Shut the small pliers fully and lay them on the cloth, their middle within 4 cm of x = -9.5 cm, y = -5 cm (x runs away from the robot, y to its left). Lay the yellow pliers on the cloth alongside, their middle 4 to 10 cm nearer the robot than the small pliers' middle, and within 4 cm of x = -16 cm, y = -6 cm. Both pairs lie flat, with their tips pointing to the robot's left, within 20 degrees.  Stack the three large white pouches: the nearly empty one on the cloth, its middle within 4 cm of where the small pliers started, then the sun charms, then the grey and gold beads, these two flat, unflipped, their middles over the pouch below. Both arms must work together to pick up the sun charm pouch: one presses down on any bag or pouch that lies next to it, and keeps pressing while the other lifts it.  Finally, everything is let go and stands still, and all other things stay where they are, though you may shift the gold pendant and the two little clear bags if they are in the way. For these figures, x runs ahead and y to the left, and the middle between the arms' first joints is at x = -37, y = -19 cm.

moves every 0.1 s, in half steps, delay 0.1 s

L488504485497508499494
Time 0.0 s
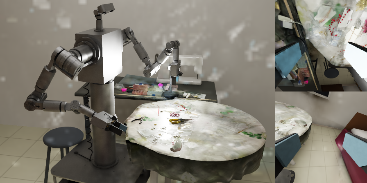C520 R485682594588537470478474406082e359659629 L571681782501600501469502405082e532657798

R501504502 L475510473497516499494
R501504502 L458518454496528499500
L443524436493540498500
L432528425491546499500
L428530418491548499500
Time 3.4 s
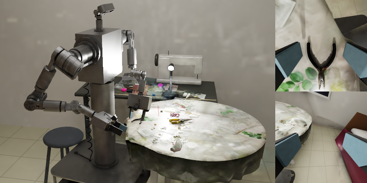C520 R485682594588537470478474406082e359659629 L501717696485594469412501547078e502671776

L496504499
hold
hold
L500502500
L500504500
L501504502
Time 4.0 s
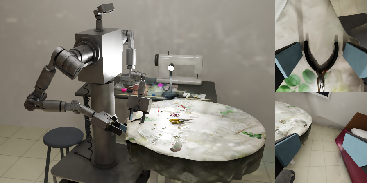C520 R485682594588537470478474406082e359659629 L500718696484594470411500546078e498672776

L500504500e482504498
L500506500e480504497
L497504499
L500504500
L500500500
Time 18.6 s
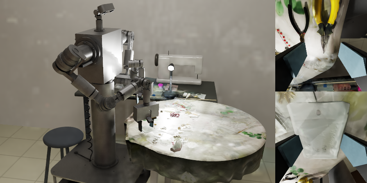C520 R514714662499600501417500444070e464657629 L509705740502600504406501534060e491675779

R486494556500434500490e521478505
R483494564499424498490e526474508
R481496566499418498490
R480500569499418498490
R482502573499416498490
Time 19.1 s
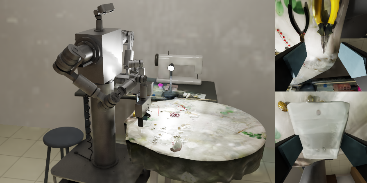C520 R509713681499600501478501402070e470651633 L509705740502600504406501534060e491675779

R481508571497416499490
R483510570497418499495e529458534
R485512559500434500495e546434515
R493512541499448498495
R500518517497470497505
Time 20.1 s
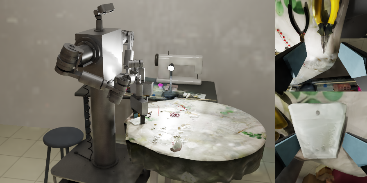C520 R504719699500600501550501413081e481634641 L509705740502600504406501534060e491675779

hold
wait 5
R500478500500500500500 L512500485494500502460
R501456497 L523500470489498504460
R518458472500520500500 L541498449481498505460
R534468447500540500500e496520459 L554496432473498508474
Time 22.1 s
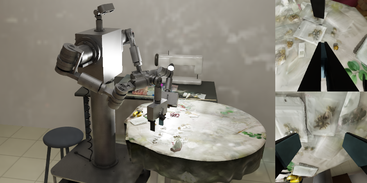C520 R532709653499600500436500423081e480637618 L544707683481573434404500528000e517663778

R509500484500512500500 L515520435479498506500e529476487
R503500497e496508506 L506528457489498504500e532478495
Re496510506 L503532478
L499530485
L497516491
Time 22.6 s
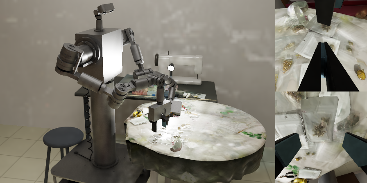C520 R534708651500600500432500427081e480637618 L546714671480564426404501527000e521659774

Le510494503
Le510494505
hold
hold
hold
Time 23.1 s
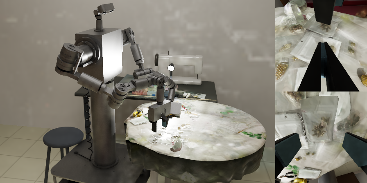C520 R534708651500600500432500427081e480637618 L546714671480564426404501527000e522658774

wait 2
L500502500
L502504499
L500506500
L500506500e518492508
L500506500e521490511
L501508504
L501506502
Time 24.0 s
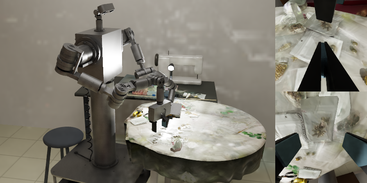C520 R534708651500600500432500427081e480637618 L546715670480564426404501527000e524657775

L501506502
hold
Le510494503
Le510494503
hold
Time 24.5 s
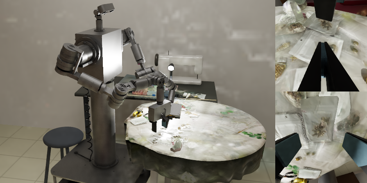C520 R534708651500600500432500427081e480637618 L546716670480564426404501527000e525657775

hold
hold
hold
hold
hold
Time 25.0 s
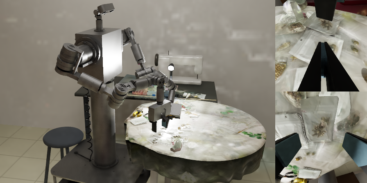C520 R534708651500600500432500427081e480637619 L546716670480564426404501527000e525657775

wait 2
L500502500
R503524501
R503548503500502500500
R499550504
R499544503
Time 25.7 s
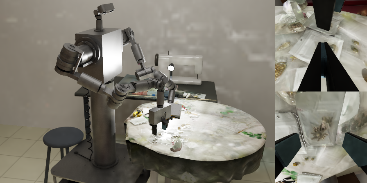C520 R534716651500600500431500427081e479638621 L546716670480564426404500527000e525657775

R501524502500502500482
R500504500500502500482
R498500501500500500493
R498500501500500500495
R500500500500500500495
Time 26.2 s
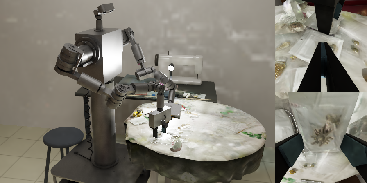C520 R535719652500600500431500428069e479639623 L546716670480564426404500527000e525657775

R500502500500500500495
R500484500500500500505
R500468500 L500502500
R502452499
R500440500
R503452501
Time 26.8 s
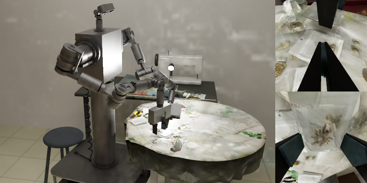C520 R534710652499600500431500428069e480638620 L546716670480564426404500527000e525657775

R502470499
R502486499
R502496499
hold
hold
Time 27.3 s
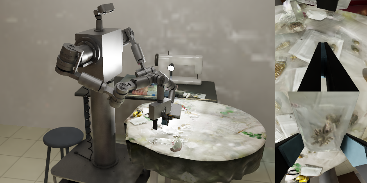C520 R534706652500600500431500428069e480636618 L546716670480564426404500527000e525657775

R486502509500490500500
R475502518500480500500
R456506531500464500500
R440510541500452500500
R432512548500446500500
R429512556500442500500e476538509
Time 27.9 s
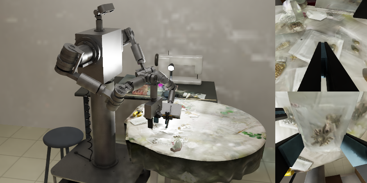C520 R522707661500600500462500407069e478641618 L546716670480564426404500527000e525657775

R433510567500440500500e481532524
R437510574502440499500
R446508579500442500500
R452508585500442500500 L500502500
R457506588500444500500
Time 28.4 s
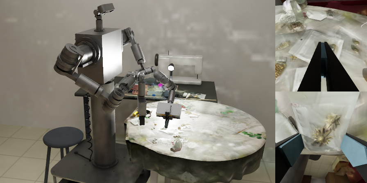C520 R506710681500600500519500402065e475645626 L546716670480564426404501527000e525657775

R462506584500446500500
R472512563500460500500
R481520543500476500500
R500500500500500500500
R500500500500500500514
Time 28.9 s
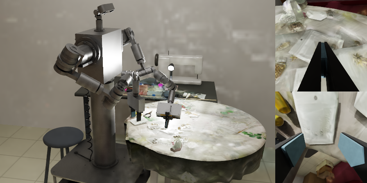C520 R499712695500600501546501411064e475644637 L546716670480564426404501527000e525656775

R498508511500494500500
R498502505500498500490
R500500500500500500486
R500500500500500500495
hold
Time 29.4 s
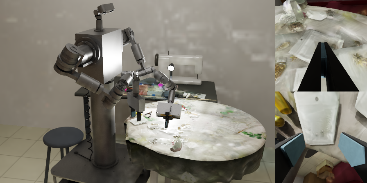C520 R500713696500600501549500413065e475644637 L546716670480564426404501527000e526656775

hold
R512488493500500500517 L513484495498498501500
R525474487500500500517 L529468492
R549474478502512489505 L542472481482486504500
R566476472505524479500 L552482468469476507500
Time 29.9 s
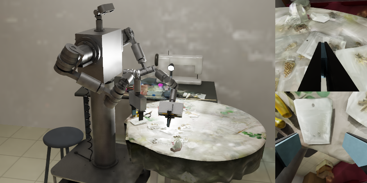C520 R505709693504600501545499411081e476643635 L552712668483558421402502522000e527654774

R573486467509536471500 L531506480481484507500e502492489
R580498467510546464500 L514518491492492503500
R569502469509542467500 L506512498
R559500470507536472500
R541500479506526481500
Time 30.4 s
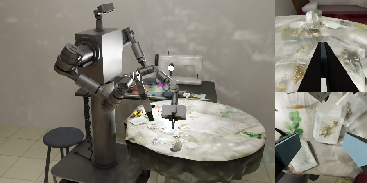C520 R526706684534594502508499400081e475646627 L556715666488551415401500514000e527653771

R524502489504516488500
R511502496501506496500 Le511496507
Le511496507
hold
hold
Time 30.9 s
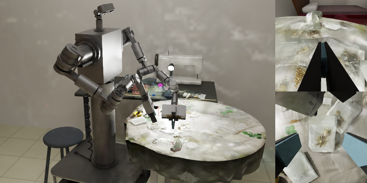C520 R529707683539592501501500400081e473648626 L556714665488550414401500514000e528652772

hold
hold
hold
hold
hold
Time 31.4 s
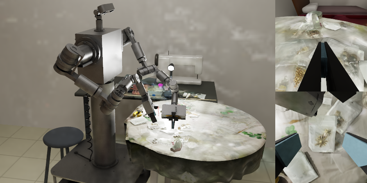C520 R529707683539592501501500400081e473648626 L556714665488550414401500514000e528652772

L500502500
L500504500
L500504500
hold
L500504500
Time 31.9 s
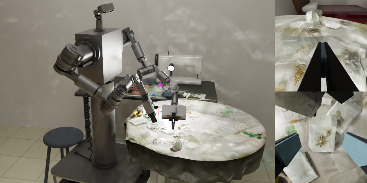C520 R529707683539592501501500400081e473648626 L556715666488550415401500514000e528652771

L500506500
hold
L499502498
L500504500e510490498
Le511490500
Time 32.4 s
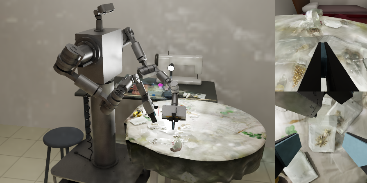C520 R529707683539592501501500400081e473648626 L556715665488550414401499514000e528651770

L501504502
hold
hold
hold
hold
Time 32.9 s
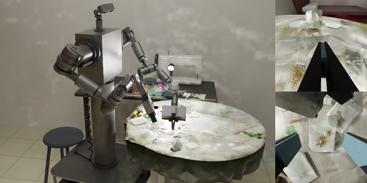C520 R529707683539592501501500400081e473648626 L556716665488550414401500514000e529649770

hold
hold
L500502500
L498502501
L500500500
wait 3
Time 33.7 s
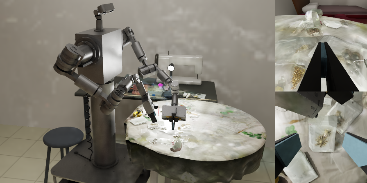C520 R529707683539592501501500400081e473648626 L556716665488550414401500514000e529649770

R506520498500504500500
R510540498502508499500
R506542498
R501538497
R499520498
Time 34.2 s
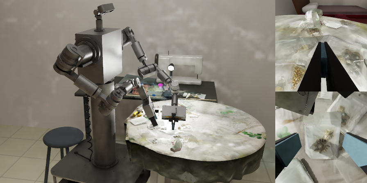C520 R530715683539592501498502400081e472650627 L556716665488550414401500514000e529649770

R498504501
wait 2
R500502500 L500500500
R502504499498500501500 L500502500
R501506497
hold
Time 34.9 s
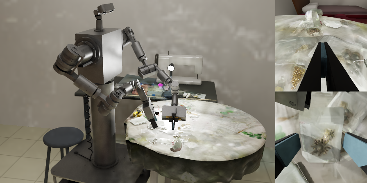C520 R530716682539592499498500400081e471650627 L556716665488550414401500514000e529649769

R500504500
R500504500e508490499
R498504501e510488498
R502502499
R500504500
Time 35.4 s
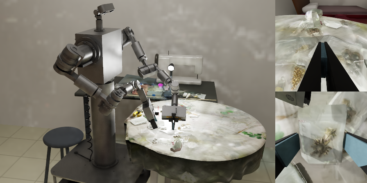C520 R530717683539592499498500400081e472649627 L556716665488550414401500514000e529649769

hold
R500504500
R500506500
R500504500
R500504500
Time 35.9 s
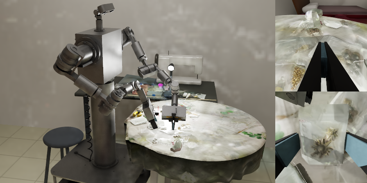C520 R530718683539592500498500400081e472649627 L556716665488550414401500514000e529649769

R500500500
R500500500
L500502500
hold
hold
hold
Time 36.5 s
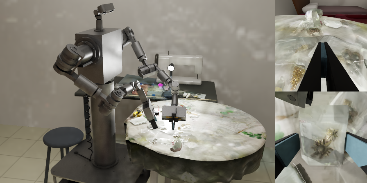C520 R531718683539592500498500400081e472649627 L556716665488550414401500514000e529649769

hold
R500500500500500500482
R500500500500500500482
R479490501500500500490
R458480500500500500490
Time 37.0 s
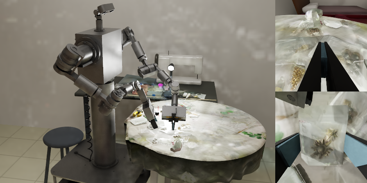C520 R529717683539592499498500400074e472650627 L556716665488550414401500514000e529649769

R446468503500500500490
R439458503
R454460502
R471466502
R487480500
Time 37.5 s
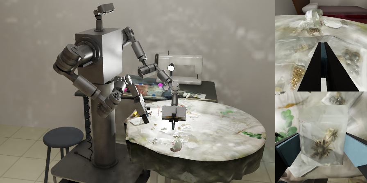C520 R516708683539592499498500400074e470651624 L556716665488550414401500514000e529649769

R498496501
hold
hold
R493502511501490502490
R486504520499480504490
R476508534498468505490
